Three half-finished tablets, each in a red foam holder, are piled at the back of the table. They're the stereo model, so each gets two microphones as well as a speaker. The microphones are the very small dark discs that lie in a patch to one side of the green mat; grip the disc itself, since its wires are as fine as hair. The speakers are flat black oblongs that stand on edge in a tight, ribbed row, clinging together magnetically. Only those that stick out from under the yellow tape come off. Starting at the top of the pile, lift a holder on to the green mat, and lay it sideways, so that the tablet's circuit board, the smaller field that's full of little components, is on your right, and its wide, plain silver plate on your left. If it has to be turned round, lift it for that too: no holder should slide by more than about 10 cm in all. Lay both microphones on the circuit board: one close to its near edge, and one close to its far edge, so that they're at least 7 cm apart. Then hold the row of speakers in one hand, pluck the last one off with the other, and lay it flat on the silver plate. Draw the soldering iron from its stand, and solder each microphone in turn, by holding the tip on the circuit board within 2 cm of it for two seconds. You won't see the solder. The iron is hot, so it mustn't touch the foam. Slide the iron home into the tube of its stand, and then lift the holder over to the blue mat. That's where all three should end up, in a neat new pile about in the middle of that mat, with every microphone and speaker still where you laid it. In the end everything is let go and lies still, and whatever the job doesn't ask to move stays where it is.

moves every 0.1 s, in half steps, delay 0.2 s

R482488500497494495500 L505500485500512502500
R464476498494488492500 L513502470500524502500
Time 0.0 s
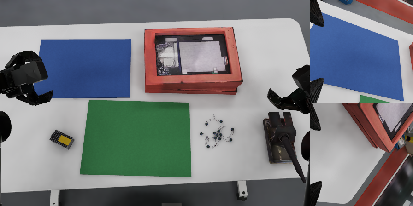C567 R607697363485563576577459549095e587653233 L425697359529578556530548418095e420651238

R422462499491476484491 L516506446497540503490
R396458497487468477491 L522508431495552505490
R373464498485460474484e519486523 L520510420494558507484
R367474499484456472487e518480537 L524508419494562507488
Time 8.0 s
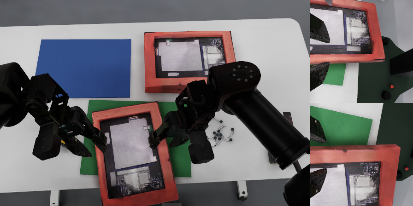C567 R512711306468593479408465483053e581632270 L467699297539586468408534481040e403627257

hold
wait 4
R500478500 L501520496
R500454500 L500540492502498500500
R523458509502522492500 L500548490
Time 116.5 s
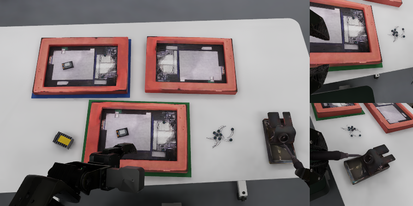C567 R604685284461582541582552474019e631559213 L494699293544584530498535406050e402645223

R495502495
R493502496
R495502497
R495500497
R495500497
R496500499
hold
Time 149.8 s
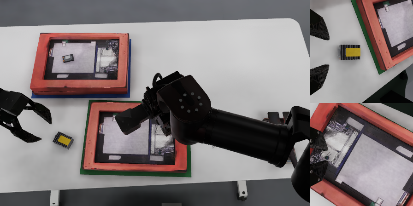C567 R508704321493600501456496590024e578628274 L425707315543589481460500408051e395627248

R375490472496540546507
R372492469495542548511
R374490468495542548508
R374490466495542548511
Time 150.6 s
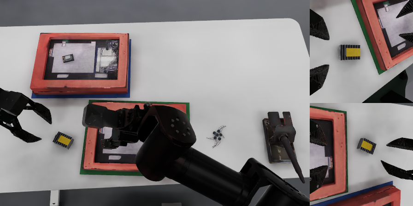C567 R459700313439577520519489598045e560651249 L425707315543589481460500408051e395627248

R412516470492534537506e471520438
R444516483494524525505
R469516493497514514500
R483510494498508508500
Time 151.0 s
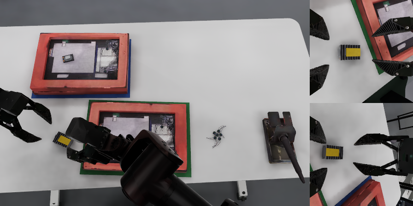C567 R444702309429563531539498592052e553657237 L425707315543589481460500408051e395627248

R495504497
hold
hold
hold
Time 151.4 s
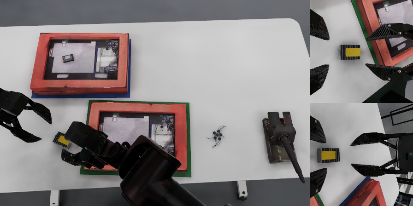C567 R442703308428561533542500591053e552657236 L425707315543589481460500408051e395627248

R487516503 L516514493
R475532509500498500500 L532528487500496500500
R473540512e500480555 L531528482
R474536517500496498500 L520520484
R484528515 L506508493
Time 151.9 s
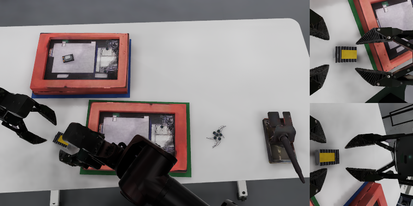C567 R437709309427561532541502591053e552655241 L430711314543588482461500408051e395628246

R491516512 L501504496
R495502505502500500460 L498502498
R500500502502500500460 L497502497
R500500500500500500460 L497502497
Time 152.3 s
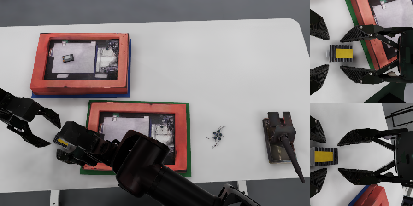C567 R435712311427561531540501592047e551653246 L431711313543588482461500408051e395629245

R500502500500500498465 L496502499
R500502500500500498465
R500502500500500500465
hold
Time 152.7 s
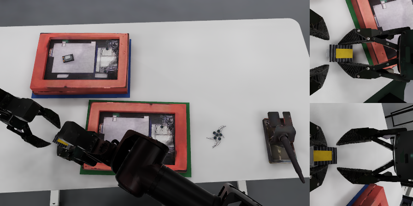C567 R435712311428561532540500592036e551653246 L430711313543588482461500408051e395629245

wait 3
L500500498
L501502496500502498500
L501502496500502498460
L500500498500500500460
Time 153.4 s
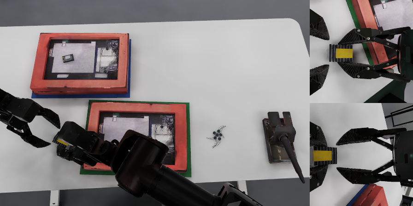C567 R435712311427561532540500592036e551653246 L430712313543588482461501408051e395629245

L502500500500500500460
L504500501500502500475
L504500499500502500485
L504500499500500500485
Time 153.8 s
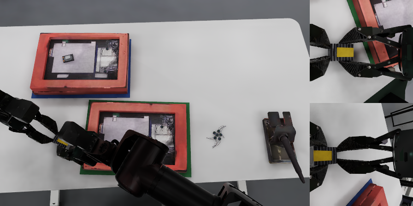C567 R435712311427561532540500592036e551653246 L430712313543589482460500408015e395629245

L504500499500500498485
L493500505
L482498508
L470498514
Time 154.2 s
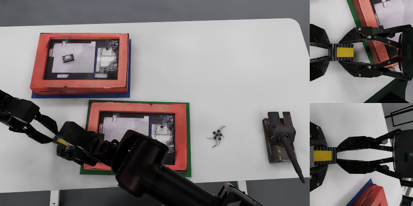C567 R435712311427561532540500592036e551653246 L429712313544588482460501408015e396629246

L461496518
L477496513
L492498506
hold
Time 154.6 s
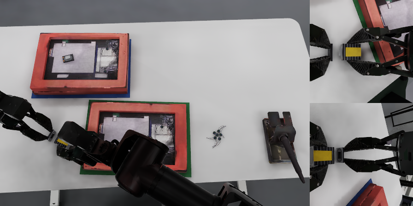C567 R435712311427561532540500592036e551653246 L425711315544588482460501408015e397628248

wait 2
R502500500500500500519
R502500500500500500519
R502498500500500500518
R496492499500500500509e510492521
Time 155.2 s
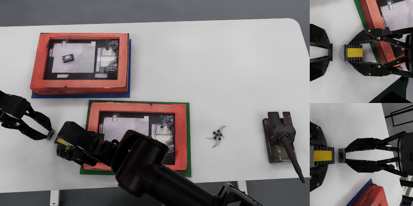C567 R436713311428562532540500591045e552653247 L425711315544588482460501408015e397628249

R510474492e530492521 L500476500
R528458492 L502452500502502502490
R566454488497508503500 L531446501519512517490
R599458487494516507500 L560452499533524528490
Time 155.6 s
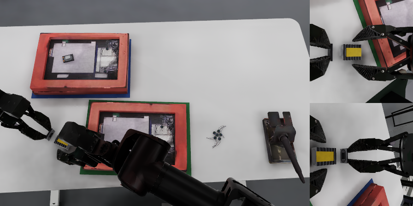C567 R439707308428562531540501591054e560653246 L425706316541590484459502409015e393626245

R631472499490526508500 L582466490540534533490e462478459
R642480499488530510500 L584478490541534536490e479488473
R644480499486532509500 L585484486541534536490
R646478498486532509500 L589484489541534536490
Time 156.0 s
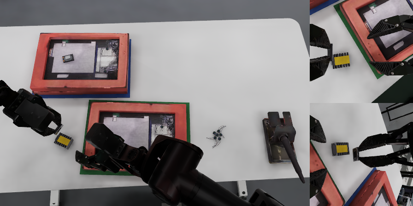C567 R463702307430560539554509583054e576654236 L439699316515599505440513421015e389625240

R643470501488532510500 L590486490541532536490
R644468499486532509500 L597490487540534533490
R642464499486532509496 L595494487538534533490
R643462501488532508500 L595496488540532533490
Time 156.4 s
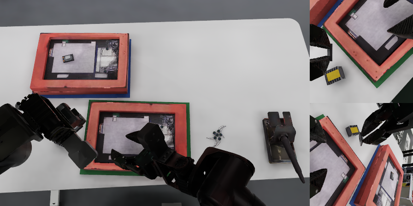C567 R491696306435560547569521569054e592652220 L455696316492594534420514441015e394631240

R644462499488532508495 L594506490540532533490
R644460499488532508500 L593516488538532533490
R644460499488532508500e528468420 L579530487532528532490
R644460499488532508500e517472424 L569540487527524527490
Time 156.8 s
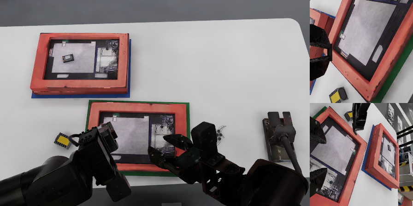C567 R514689305441560554579531553050e601647206 L471696316482578560408508461015e404639242

R642458499488532510500 L541544491515514516490
R644458499488532508500 L520544492506508508490
R645458502488532506500 L504528499e512516482
R643456501488532508500 L501520494e508512481
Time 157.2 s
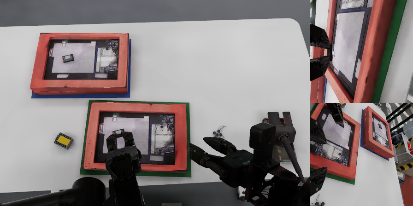C567 R541682304449562559586540533049e605641193 L480703315480566572404501472015e413646241

R645462502488532508500 L498512498
R647466502488534508500e508484481 L498510500
R648480500488534508495e507484485 L500504500500498500516
R647490502490534508495 L502502500500498500516
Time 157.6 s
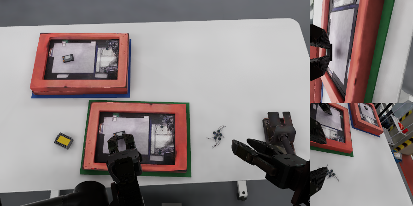C567 R569675303458565563588547510049e608636187 L480706314480566572404500473015e414647239

R644518497488532508495 L502500500500500498514
R636538498488530508500 L498500500500500498506
R609554498490524506500
R586560499492518506500
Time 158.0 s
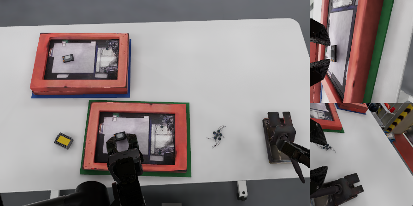C567 R597679302468569565585552487044e609633185 L480706314480566572404500473030e414648239

R553548502495512505500
R528536504497508503500 Le503506488
R505514505 Le503506488
R497502503
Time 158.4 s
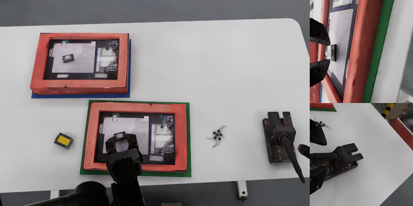C567 R611689302473571565582553476044e610633186 L480706315480566572404500472030e414648239

R491496504
R493496505
R493496505
R495496505
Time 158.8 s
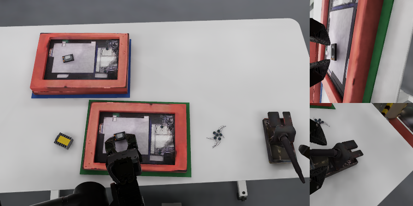C567 R611690302473571565581553476044e610633186 L480706314480566572404501472030e414648238

R495498503
hold
hold
hold
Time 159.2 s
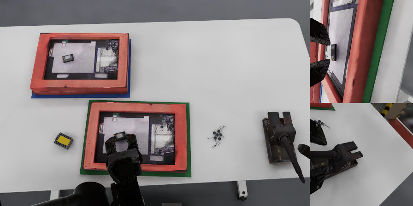C567 R610689302473570566581553476044e609634186 L480706314480566572404501473030e414648238

hold
R487518503 L500478500498500500500
R474538508 L498454500498498498500
R463550508 L477456491492484480500
R463548508 L458476476482472461500
R474534504 L446492467478468454500
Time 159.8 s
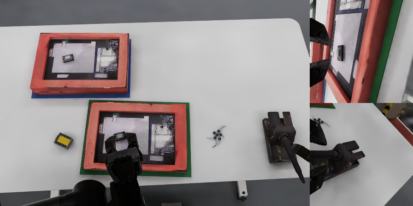C567 R606695304473570566581553476044e608635186 L480700313482570569405506469030e411647237

R484522500 L446498467479466454500
R494508501500500500460 L444502465478466454505e446476441
R498504500500500502460 L447502463478466454505
R500502500500500500465 L442500465478464454505
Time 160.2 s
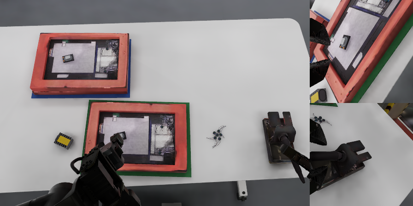C567 R603700304473570566581553477027e606638187 L469699306496585552425532442032e399641227

R500502498500500500482 L445502463478466454500
R500500498500500500482 L442502465478466454500
R500500498500500500482 L442502465478466454500
L440500466477466456500
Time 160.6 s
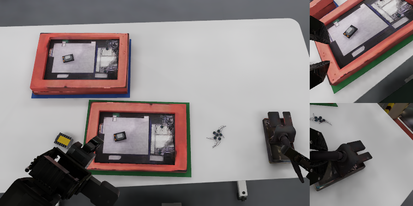C567 R603700305473570566581553477019e605638187 L460700299518590539455543421035e387629217

L440500466477466456500
L445500469480470463500
L447504472480474469500
L460504479486482478505
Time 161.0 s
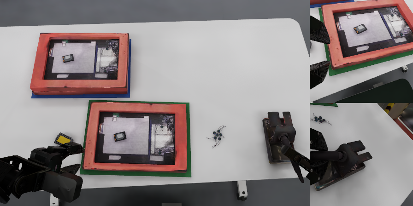C567 R603700304473570566581554477019e605638187 L452699293539586532488539409035e377610212

L467506484490488488505
L485506486493494494500e497484497
L490508492e500506490
L498504500
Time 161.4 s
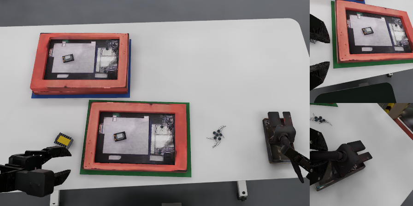C567 R603700304473570566581553477019e605638187 L447699290544584531498535406040e373598213

hold
hold
L496502499
hold
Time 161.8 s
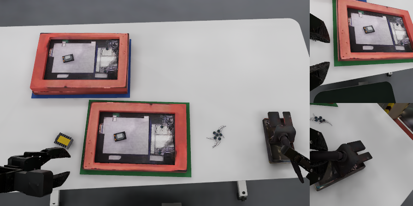C567 R603700304473570566581553477019e605638187 L447699290544584531499535406040e373599212

hold
hold
hold
R501496496494500501490
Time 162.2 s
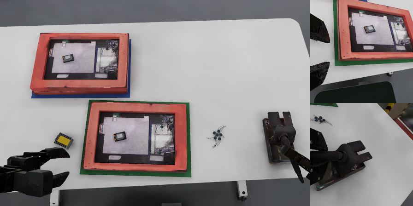C567 R603700304473570566581554477019e606638187 L447699290544585530499534406040e373599212

R499492494488500499490
R503484488490500498490
R506480481494500499490
R509470461
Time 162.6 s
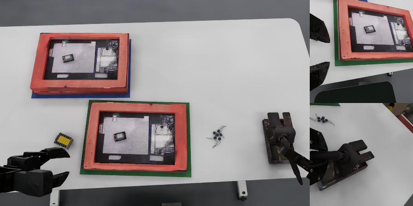C567 R602699301472575561581552473019e606637186 L447699290544585530499534406040e373599212

R512460447
R513456433
R512454427
R513464441
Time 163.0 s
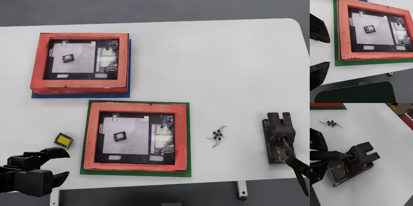C567 R602692290472575560581552473019e605633179 L447699290544585530499534406040e373599212

R513474460
R508486483
R507492497e506488493
R507494506e508492500
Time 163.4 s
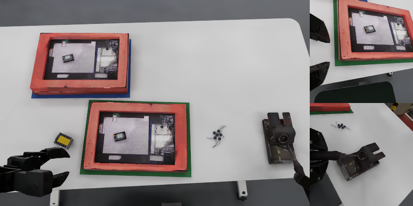C567 R603688282472575560581552473019e602630172 L447699290544585530499534406040e373599212

R505496505
R505496507
R505496507
R503496507
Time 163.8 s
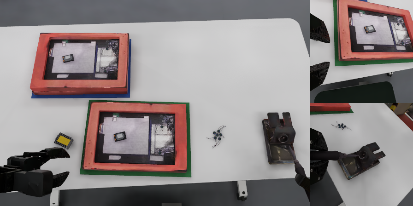C567 R603688282472575560581552473019e603629171 L447699290544585530499534406040e373599212

R503496505
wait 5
R475498501493502503490
R448496503488504506490
R395496503483504511490
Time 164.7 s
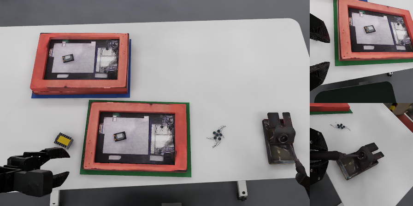C567 R603687283474576559581551470019e603629172 L447699290544585530499534406040e373599212

R362496504478506516490
R339494503475504519490
R338496502473504519490
R333496504473504519490
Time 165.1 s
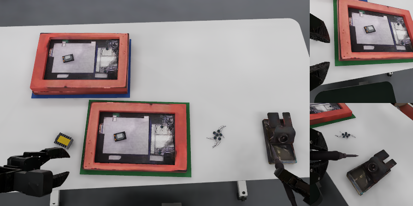C567 R578685285471583548573552455019e604632176 L447699290544585530499534406040e373599212

R333494505473504519490e506540565
R332490507473504519490e499548580
R333492505473502519490
R330490509475502519490
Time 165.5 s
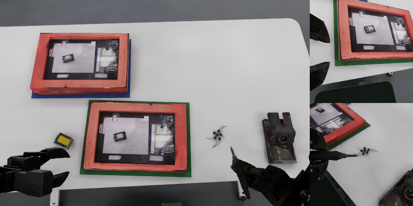C567 R553685286466587535564549441019e602639186 L447699290544585530499534406040e373599212

R331488515475504519490e444566604
R345488516477504519490e449552601
R366494511480502514490
R400496506485502511490
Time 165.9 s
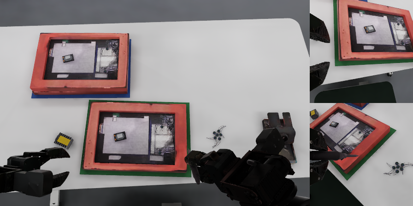C567 R523684289457588521555544429019e594650203 L447699290544585530499534406040e373599212

R423494503490500510490
R463498500
R480500496
R491502494
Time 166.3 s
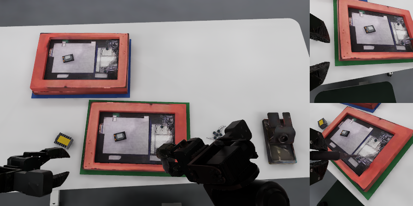C567 R510683291453587515551541424019e588655214 L447699290544585530499534406040e373599212

R492502492
R494502492
R494502492
R495502495
R495500497
hold
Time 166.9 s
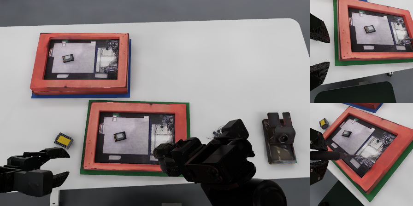C567 R509683290453587515551541424019e587655215 L447699290544585530499534406040e373599212

hold
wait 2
R500506500
R500512502
R500514500e534486514
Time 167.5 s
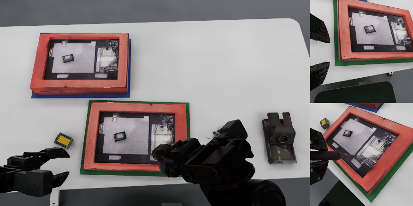C567 R508683290452587515551541425019e588655215 L447699290544585530499534406040e373599212

R500514498e543482520
R504514501
R500508500
R500506500e529484519
